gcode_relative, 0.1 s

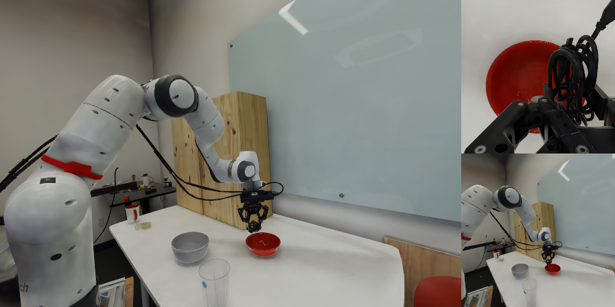R 602 209 134, 3 -2 -100, -91 41 -3, 43. Camera 156 -485 511, 45 89 -5, 89 -45 -6

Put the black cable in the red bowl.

G91 G1 X3.8 Y-2.3 Z-4.1 A-0.1 B-0.2 C-0.6 S3.4
